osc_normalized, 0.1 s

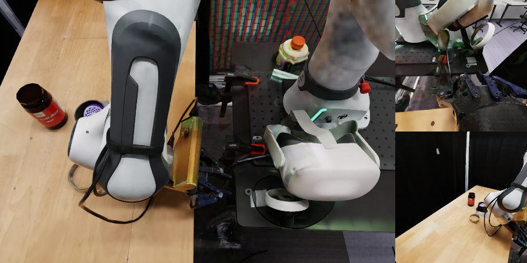R 222 241 35, -81 1 -59, 1 100 0, 33. Camera 274 405 621, 3 -46 -89, -100 -7 0

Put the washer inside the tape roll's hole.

[-0.058, 0.003, -0.016, 0.000, 0.000, 0.000, 0.24]
